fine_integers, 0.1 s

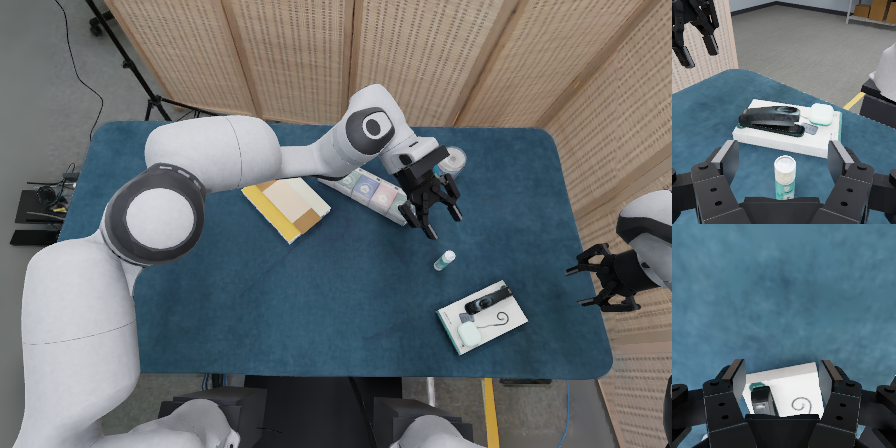R 350 -548 131, -6 23 -97, -97 -25 0, 54. L 456 -249 169, -69 -60 -41, -66 75 0, 64. Camera 156 -15 858, 38 0 -92, 7 -100 2
35043,-54813,13120,-23613,18233,2881,5362,45589,-24864,16932,7103,-18976,4562,6385

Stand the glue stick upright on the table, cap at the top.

35028,-54818,13139,-23609,18235,2879,5359,45375,-24886,17337,6959,-18565,4683,6405
